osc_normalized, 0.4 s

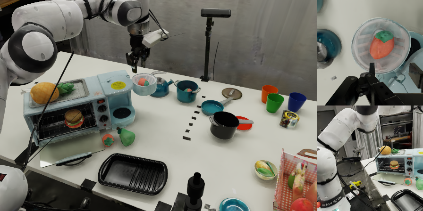R 732 -175 251, 1 3 -100, -92 39 0, 57. Camera -211 -453 783, 78 16 -60, 20 -98 0

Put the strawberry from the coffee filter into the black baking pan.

[0.000, -0.004, 0.002, -0.001, -0.002, -0.006, -0.27]
